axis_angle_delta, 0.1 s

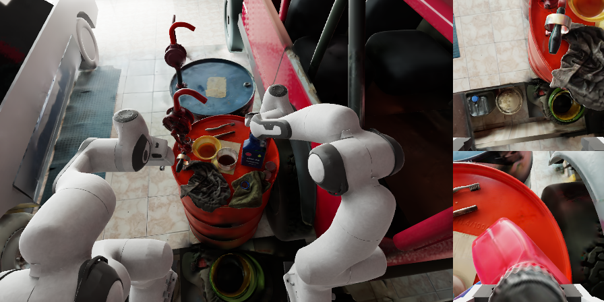R 611 -159 208, 19 0 -98, 3 -100 0, 43. L 330 314 297, -1 0 -100, 1 -100 0, 78. Camera -144 34 1101, 57 -1 -82, 1 -100 2

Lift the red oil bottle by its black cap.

right position: 0.0 0.0 0.0; gripper: 0.0
